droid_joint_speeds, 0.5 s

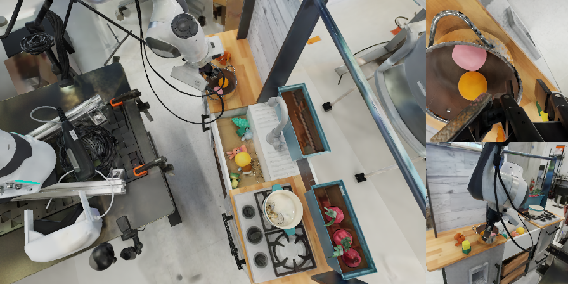R joints 45 60 -26 -101 75 157 -77, 623 194 64, 22 14 -96, -64 77 -4, 30. Camera 450 -341 883, 11 30 -95, 93 -35 0

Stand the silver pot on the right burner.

[-0.01, 0.00, 0.01, 0.00, 0.02, 0.01, -0.03, 0.66]
